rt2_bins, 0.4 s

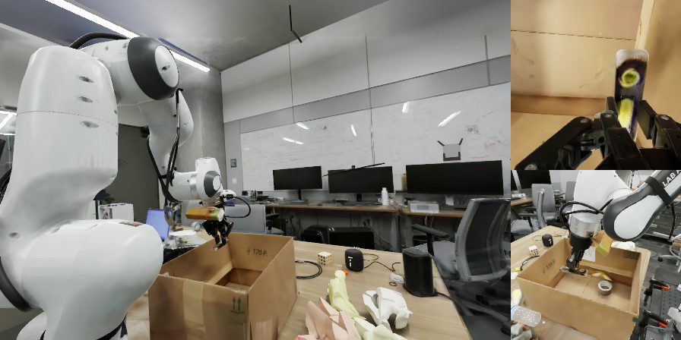R 526 231 279, 25 7 -97, -28 96 0, 24. Camera -91 -386 538, 82 57 3, 57 -82 -6

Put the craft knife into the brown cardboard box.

0 138 107 97 128 129 125 255
